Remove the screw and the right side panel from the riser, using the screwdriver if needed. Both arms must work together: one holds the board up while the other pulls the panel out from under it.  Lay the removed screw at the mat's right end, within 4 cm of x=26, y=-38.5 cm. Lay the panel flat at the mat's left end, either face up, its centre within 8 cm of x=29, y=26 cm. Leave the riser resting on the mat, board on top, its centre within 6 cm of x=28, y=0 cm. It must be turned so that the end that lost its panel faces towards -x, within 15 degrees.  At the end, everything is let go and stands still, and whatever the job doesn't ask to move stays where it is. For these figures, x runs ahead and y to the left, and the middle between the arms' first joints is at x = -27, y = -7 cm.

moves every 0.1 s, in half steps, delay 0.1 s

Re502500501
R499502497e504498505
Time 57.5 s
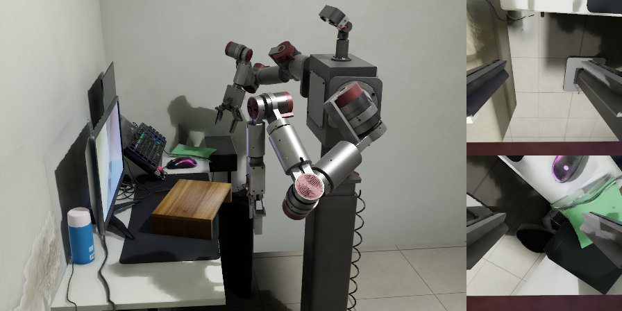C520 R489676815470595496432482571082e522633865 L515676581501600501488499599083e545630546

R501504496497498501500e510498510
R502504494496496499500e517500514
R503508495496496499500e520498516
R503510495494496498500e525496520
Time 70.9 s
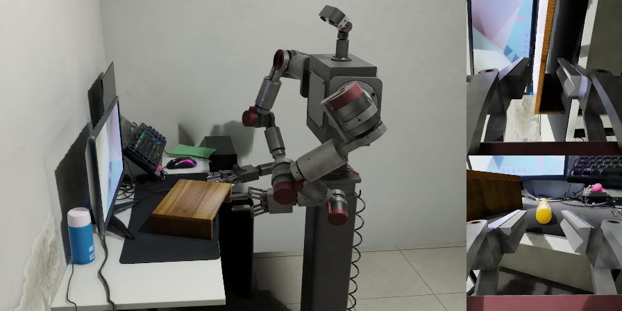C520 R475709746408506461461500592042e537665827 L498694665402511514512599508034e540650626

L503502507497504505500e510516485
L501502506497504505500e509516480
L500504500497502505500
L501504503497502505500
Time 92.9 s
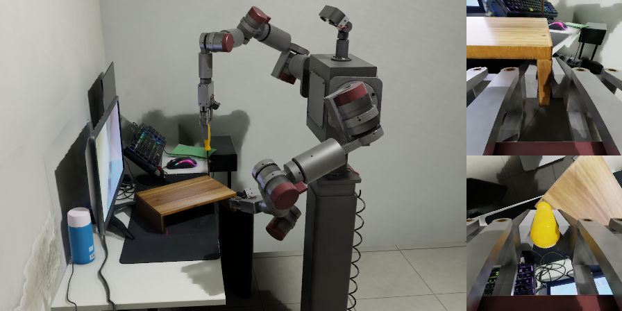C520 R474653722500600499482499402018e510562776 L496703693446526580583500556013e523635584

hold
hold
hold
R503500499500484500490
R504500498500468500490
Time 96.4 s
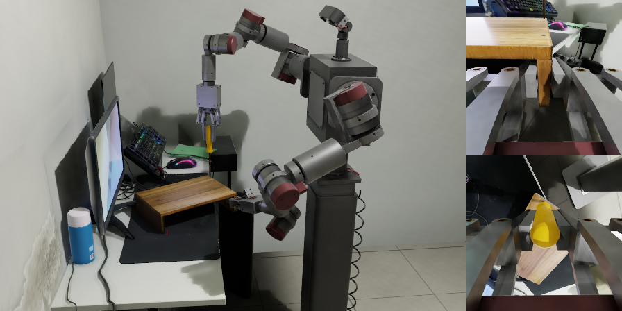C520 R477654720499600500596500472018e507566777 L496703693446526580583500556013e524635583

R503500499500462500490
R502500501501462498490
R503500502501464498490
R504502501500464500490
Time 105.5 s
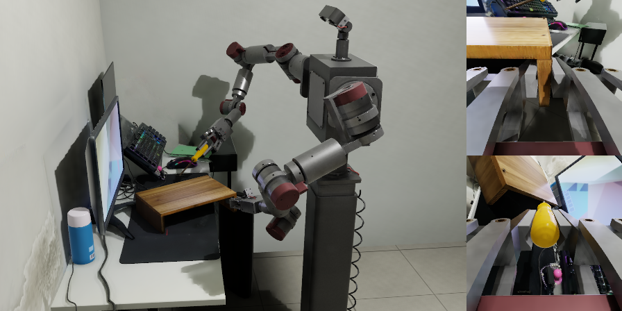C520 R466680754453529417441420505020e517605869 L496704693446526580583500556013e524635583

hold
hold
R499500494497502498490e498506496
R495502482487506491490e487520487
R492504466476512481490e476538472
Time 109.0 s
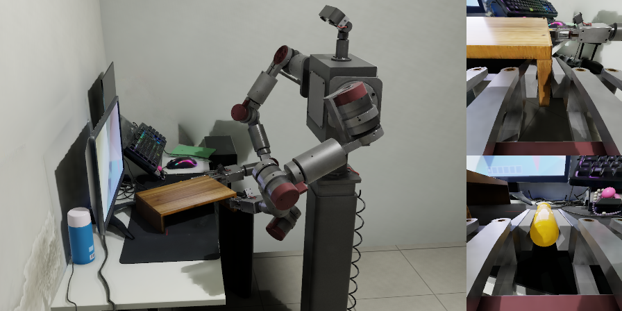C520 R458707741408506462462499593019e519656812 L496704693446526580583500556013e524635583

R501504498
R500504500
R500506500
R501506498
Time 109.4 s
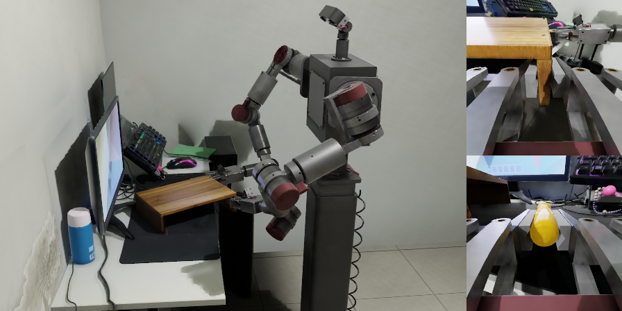C520 R458708741407506462462499593019e519657812 L496704693446526580583500556013e524635583

R501504498
R503504499
R500504500
R500506500
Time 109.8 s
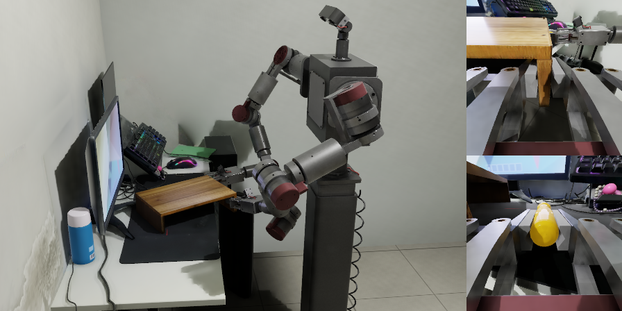C520 R458709741408506462462499593019e520657812 L496704693446526580583500556013e524635583

R500506500
hold
hold
R501500498500500500519
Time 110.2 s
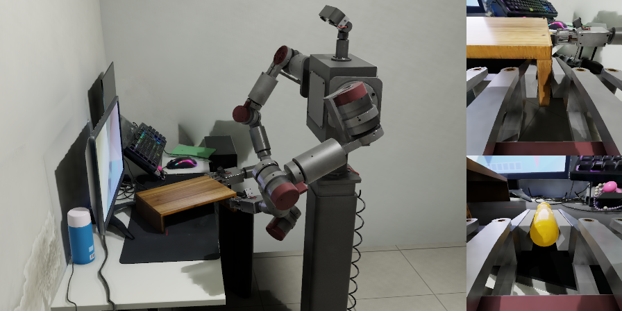C520 R458710741407506462462499593019e520657811 L496704693446526580583500556013e524635583

R501500498500500500519
R501500498500500500516
hold
hold
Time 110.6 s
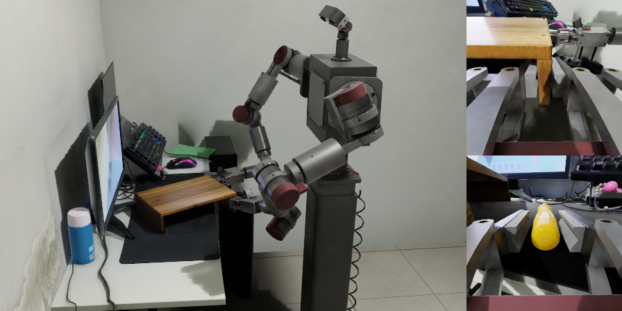C520 R459710741408506462462500593036e520657812 L496704693446526580583500556013e524635583

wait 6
R500488500
R500476500500498500500
R499472502501496498500
R498470503
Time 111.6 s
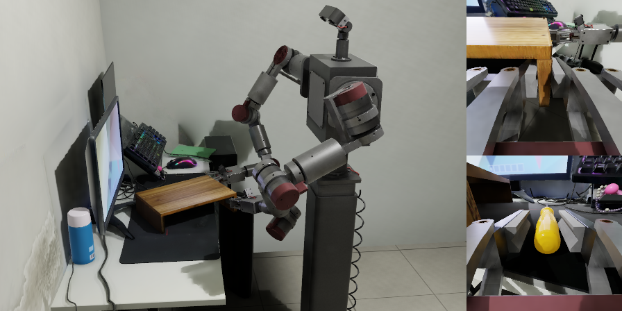C520 R460706740408507461461500592036e518656813 L496704693446526580583500556013e524635583

R498472503
R499472502506488499500
R501472503512478496500
R496480507510486500500
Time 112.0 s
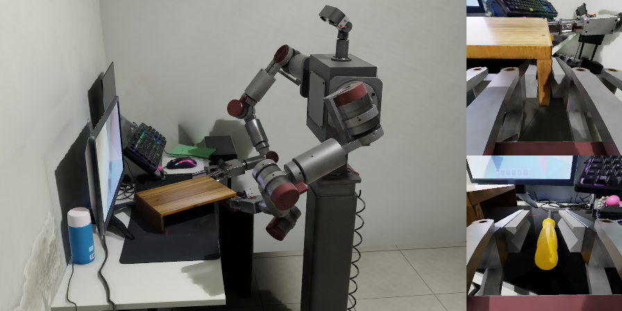C520 R460701740412511454453497588036e512649818 L496704693446526580583500556013e524635583

R497482505511484498500
R502482501516474494500
R496476507519470496500
R497478508519468496500
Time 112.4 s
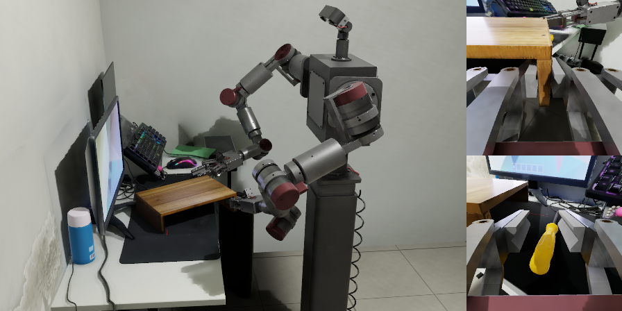C520 R461698740423520439436489576036e501633827 L496704693446526580583500556013e524635583

R497478508519468496500
R496476507519468496500
R497474505519468496500
R497474505518470498500
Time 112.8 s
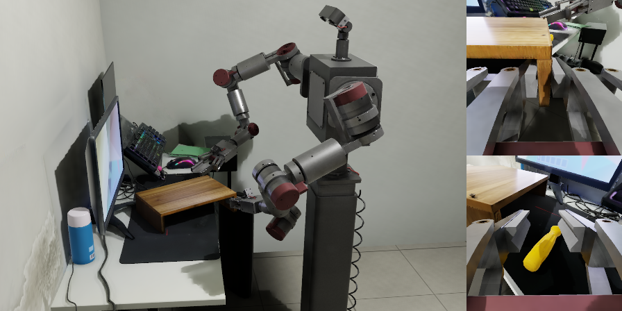C520 R463694741441533426419483557036e494612833 L496704693446526580583500556013e524635583

R497474505518470498500
R498476503519468496500
R496474502518468498500
R496474502519466501500
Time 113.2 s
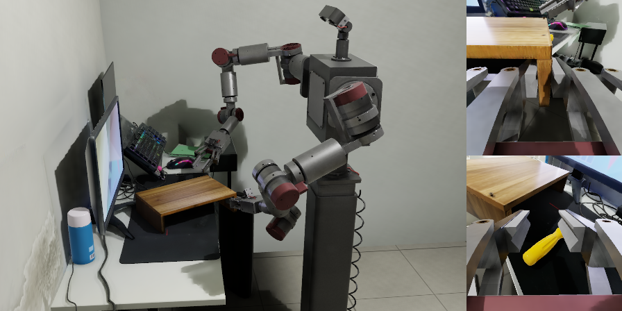C520 R464691742461545420408482535036e492591832 L496704693446526580583500556013e524635583

R499474502520466499500
R500474500520466499500
R501476498521464502500
R504478498521464502500
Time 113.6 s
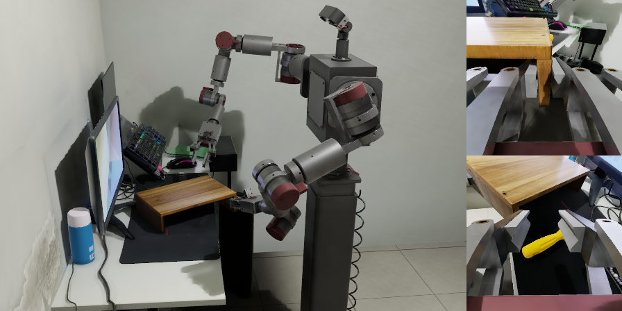C520 R464688743478556420403482514036e493576824 L496704693446526580583500556013e524635583

R506480495522464500500
R507482493522466500500
R512490486525470502478
R515496481528474502478
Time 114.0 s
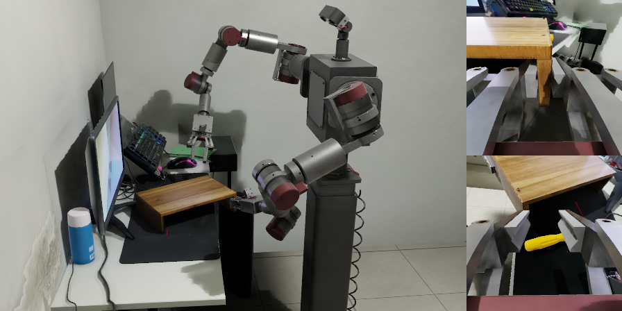C520 R465685743496568427402484490029e495566807 L496704693446526580583500556013e524635583

R516500477528478505486
R515502474527480506500
R512502479521486505500
R512504479520486506500
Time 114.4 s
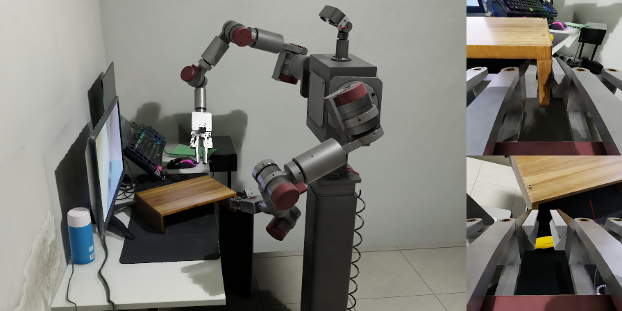C520 R469685738504581442405486474015e502561787 L496704693446526580583500556013e524635583

R515506478523486506500
R515504478523486506500
R513504477523486506500
R514506476523486506500e540496445
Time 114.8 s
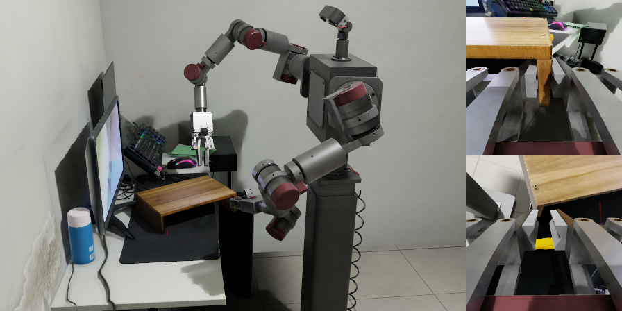C520 R471686734505590457407488464015e510559775 L496704693446526580583500556013e524635583

R516506477522488507500e536498457
R512502479520488506500
R511502481518488505500
R511506483518488505500
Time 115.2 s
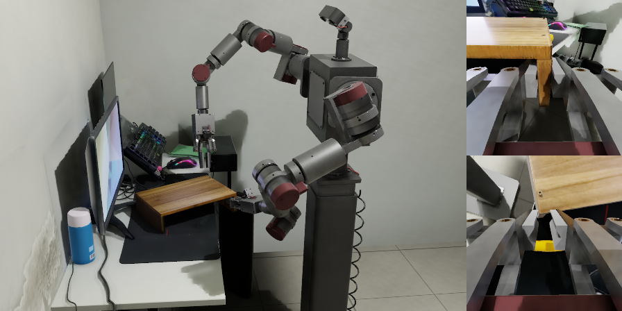C520 R473687731504595469410490457015e515559768 L496704693446526580583500556013e524635583

R507502486514490505500
R505500486512490503500
R506502487512492503500
R506502487512492503500
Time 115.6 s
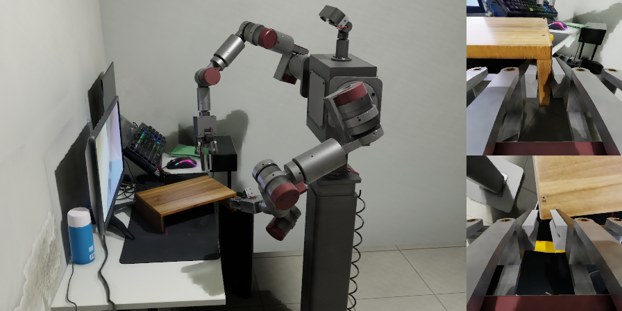C520 R475688727503598480413493451015e516560767 L496704693446526580583500556013e524635583

R505500489511492502500
R504500491508492503500
R504502493508494503500
R503502495506496502500
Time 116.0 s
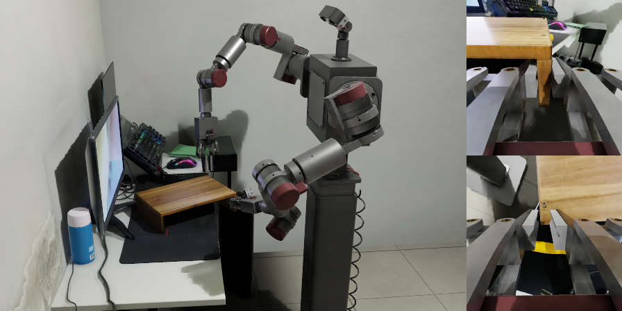C520 R475688726502599486415494448015e516561767 L496704693446526580583500556013e524635583

R503502495506496502500
R503500495506498502500
R502500494506496502500
R502502494506496502500
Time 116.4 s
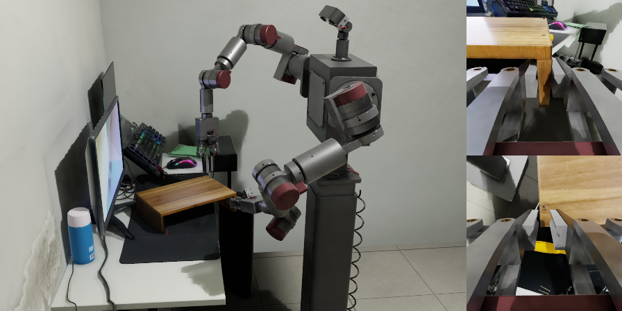C520 R475688724501600490416495445015e515562767 L496704693446526580583500556013e524635583

R503502495
R502502497504498501500
R502502497506498499500
R503502495504496501500
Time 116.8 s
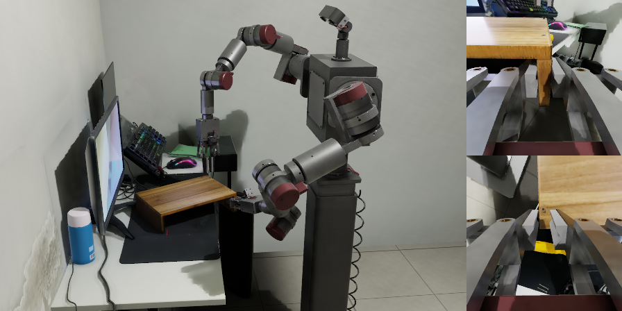C520 R476688723501600494417497444015e515564766 L496704693446526580583500556013e524635583

R504502498504498501500
R502500497504498501500
R502500497
R502502497504498501500
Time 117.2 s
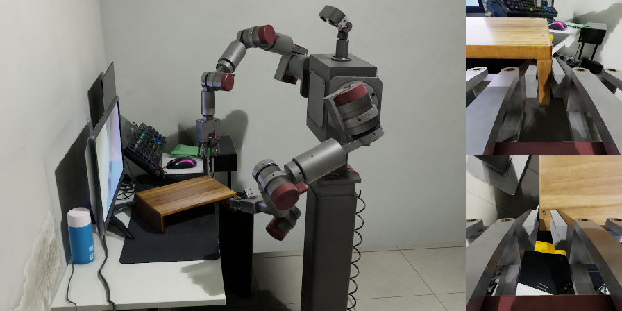C520 R476688723500600496418498443015e514566766 L496704693446526580583500556013e524635583

R502502497504498501500e489514505
R503502495504496501500
hold
hold
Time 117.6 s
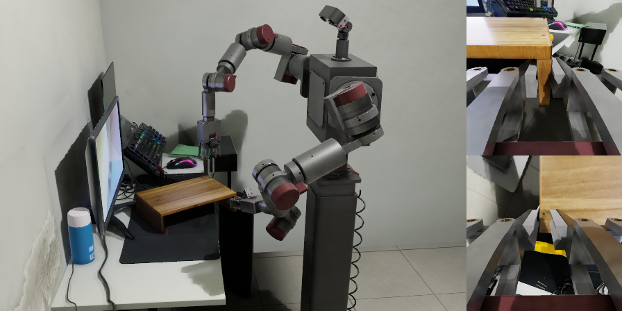C520 R477688722500600499419499442015e513568766 L496704693446526580583500556013e524635583

Re493502507
Re493502507
hold
hold
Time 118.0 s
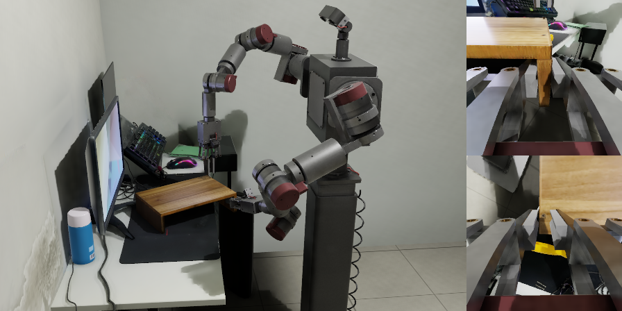C520 R477688722500600499419499441015e512569766 L496704693446526580583500556013e524635583

hold
hold
hold
hold
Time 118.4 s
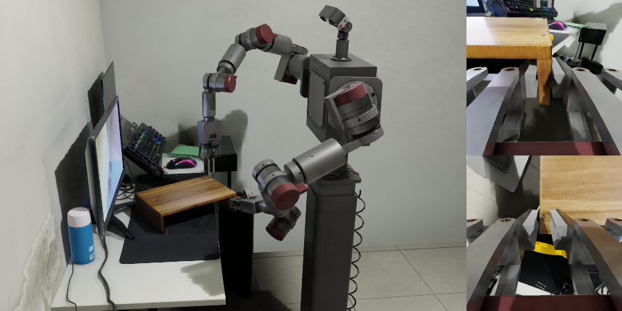C520 R477688722500600499419499441015e512569766 L496704693446526580583500556013e524635583

hold
R499508502
R501518503
R501520503
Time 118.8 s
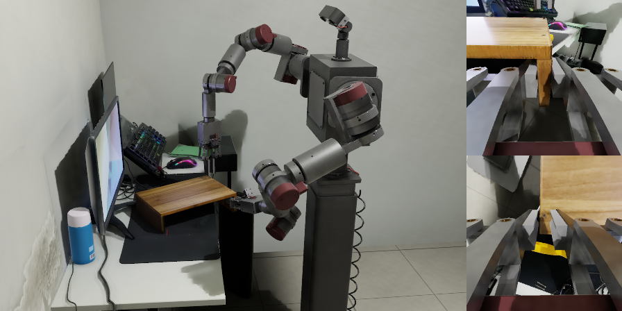C520 R477691722500600499419499441015e512570767 L496704693446526580583500556013e524635583

R501518503
R499514502e483516515
R500512500e479516517
R499506502500500500485
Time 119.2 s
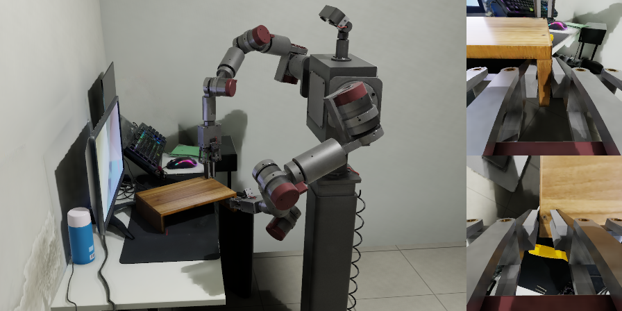C520 R477693722500600499419499441015e510572767 L496704693446526580583500556013e524635583

R500502500500500500485
R500500500500500500495
hold
hold
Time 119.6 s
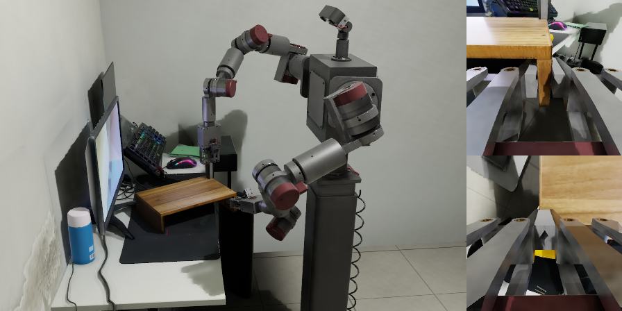C520 R477693722500600499422499437000e509573769 L496704693446526580583500556013e524635583

hold
R500500500500468500500
R500500500500438500500
R500500500500430500500
R500498500500430500500
R500498500500432500500
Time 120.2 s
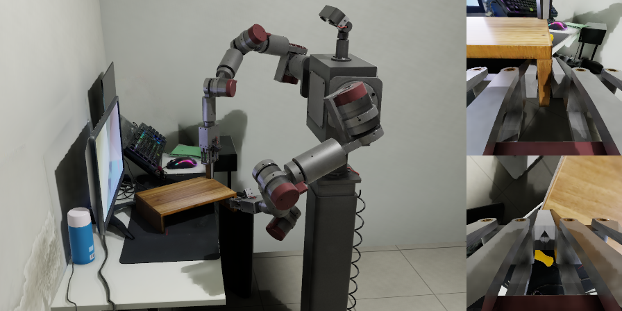C520 R477693722500600499459499409000e508573770 L496704693446526580583500556013e524635583

R499500502500430500500e483512518
R499490502500462500500e485506519
R499480502500494500500
R500474500
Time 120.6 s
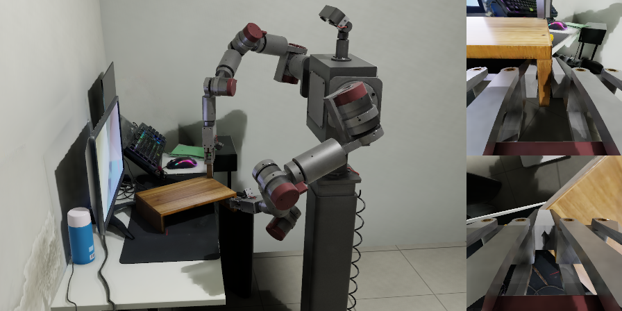C520 R477692722500600499488499401000e506574772 L496704693446526580583500556013e524635583

R500472500
R498476499
R498476499e494496513
R500472500e493496514
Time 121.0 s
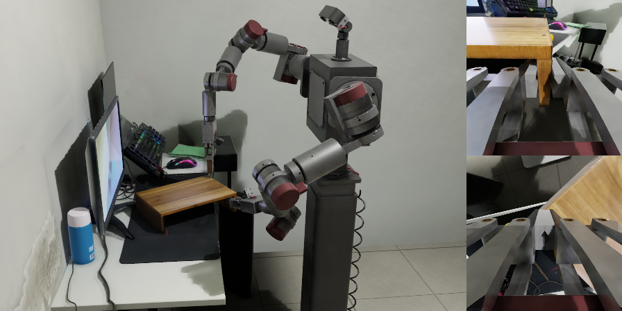C520 R478687722500600500488500401000e506572773 L496704693446526580583500556013e524635583

R497470501
R497476501
R498488499
hold
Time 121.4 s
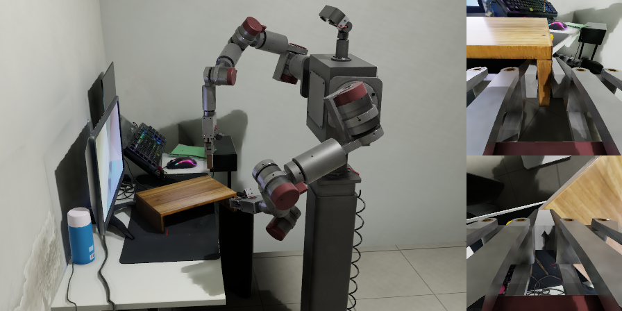C520 R477682722500600500487500401000e506570775 L496704693446526580583500556013e524635583

hold
hold
R493500510494512498500
R487500520489524498500
R487498520491520499500
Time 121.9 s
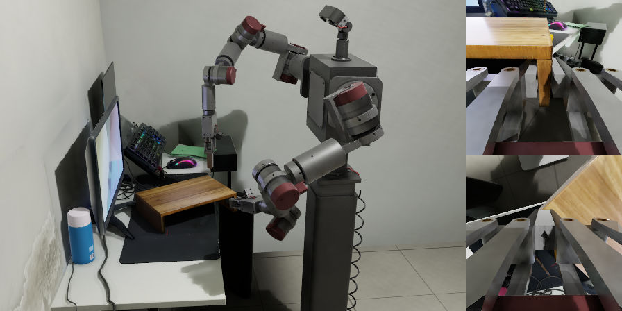C520 R477682724501600496479496402000e504569779 L496704693446526580583500556013e524635583

R487498520491520499500
R484500520489526498500
R486500517492522497500
R488500518491522499500
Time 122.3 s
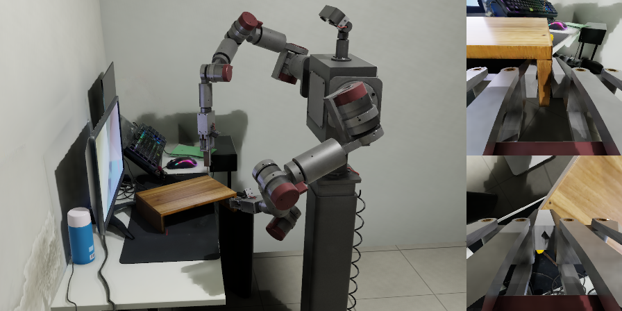C520 R474682728501599490464491407000e502566787 L496704693446526580583500556013e524635583

R485500522489526498500
R485498519491520499500
R485498519489522498500
R485500522488526497500
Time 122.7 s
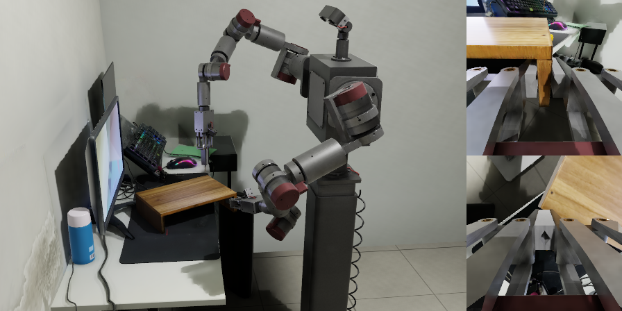C520 R471683732500598481446485417000e500563795 L496704693446526580583500556013e524635583

R486500517491520499500
R486498517491520499500
R485498522489526498500
R488500518491522499500
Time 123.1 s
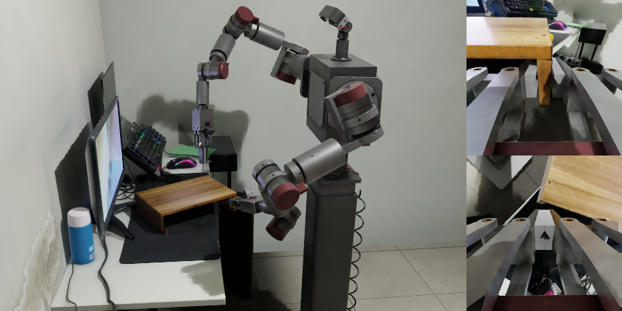C520 R469683735499597476434481427000e500561801 L496704693446526580583500556013e524635583

R488500518491520499500
R485500522489526498500
R486500517491522499500
R486500517491520499500
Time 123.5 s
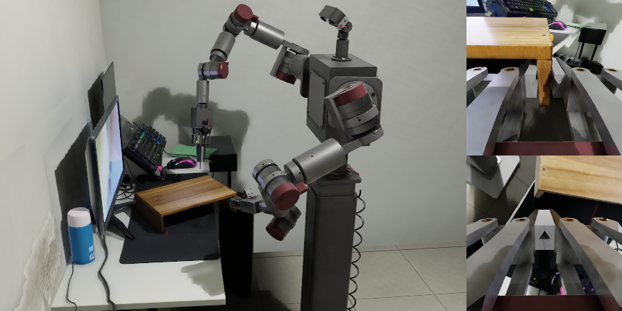C520 R466683739495595470423477440000e500559807 L496704693446526580583500556013e524635583

R485502522488524497500
R488504518489520498500
R488508518489520498500
R487510520487522498500
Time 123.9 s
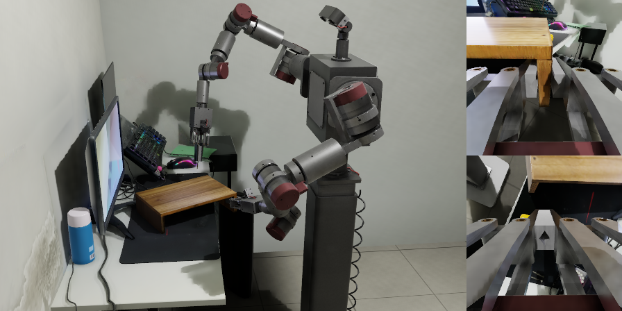C520 R464684742492593464415475454000e500558813 L496704693446526580583500556013e524635583

R487510520487520498500
R488510518488518497500
R487512520486522495500
R488514521486520495500
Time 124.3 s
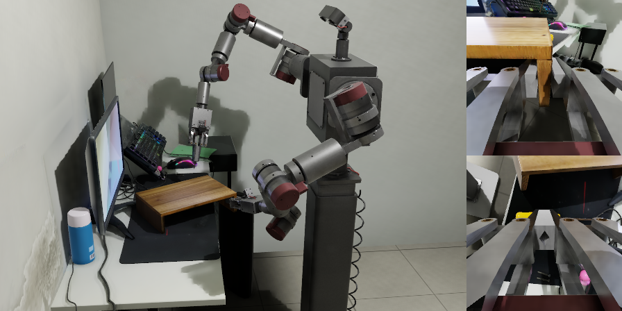C520 R461686746487588455408472472000e500559819 L496704693446526580583500556013e524635583

R488514521485520497500
R487514520485522497500e498508521
R488514521488520497500e498508518
R488514521486522495500
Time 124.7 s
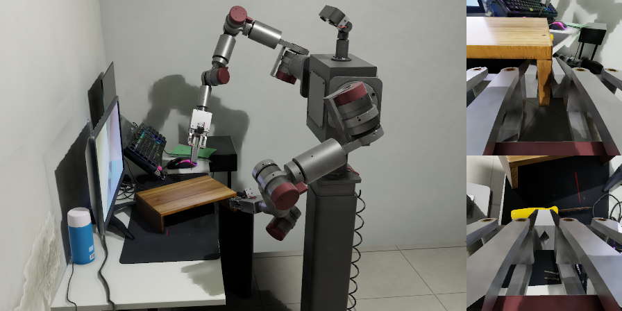C520 R458688750482584448405472489000e499562825 L496704693446526580583500556013e524635583

R487514523485522497500
R488514521488520497500
R488514521486520495500
R488514521485522497500
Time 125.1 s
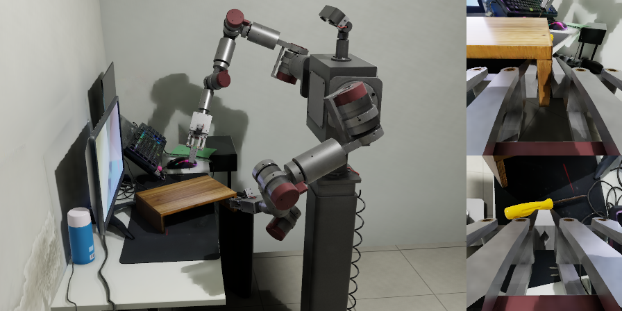C520 R456690754477580444403474503000e499565830 L496704693446526580583500556013e524635583

R489516524486522495500
R489514519486520495500
R487516523486522495500
R488514521488522497500
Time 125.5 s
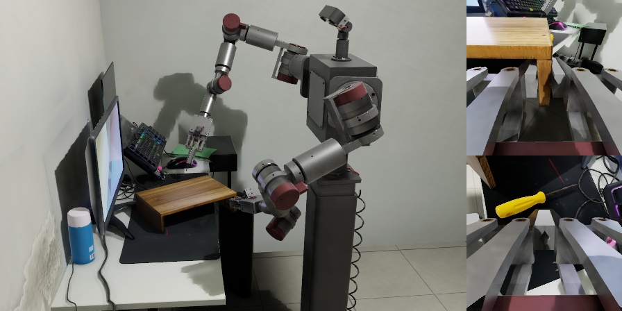C520 R453694759469574440405478523000e498572838 L496704693446526580583500556013e524635583

R488514521486522495500
R488516521485522497500e506544548
R489516524488520497500
R488516525486524493500
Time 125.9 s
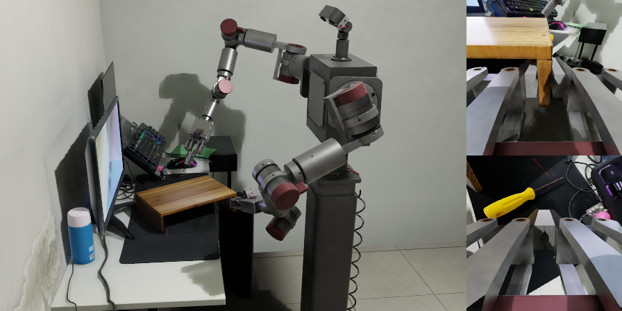C520 R450696762462569438408483536000e499578845 L496704693446526580583500556013e524635583

R486516524483522496500
R490518525486520495500
R491518528488522497500e511538529
R489516524486522495500
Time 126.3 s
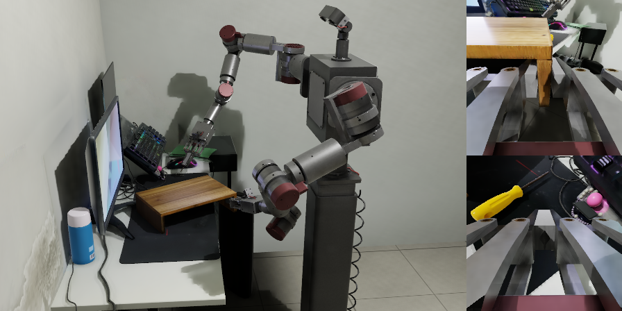C520 R447698766454563437415489551000e502587852 L496704693446526580583500556013e524635583

R490518522488520497500
R491520523489520498500
R493522522488520497500
R496518517491512496500
